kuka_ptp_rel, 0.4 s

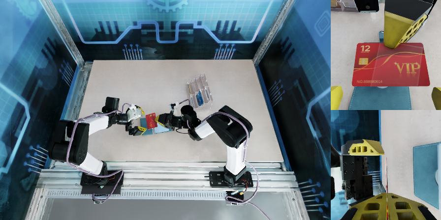R joints 39 111 37 58 -36 74, 275 51 90, 22 95 -23, 3 -24 -97, 0. L joints -10 89 36 -6 55 52, 271 121 84, 15 -86 -50, -98 -18 2, 93. Camera -159 -6 953, 50 1 -87, 1 -100 -1

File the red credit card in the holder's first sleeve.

R: PTP_REL {A1 0.00, A2 0.00, A3 0.00, A4 -0.08, A5 0.03, A6 -0.02}
R: GRIP(0.0)
L: PTP_REL {A1 -2.50, A2 0.09, A3 0.00, A4 3.09, A5 -2.13, A6 -3.56}
L: GRIP(93.1)
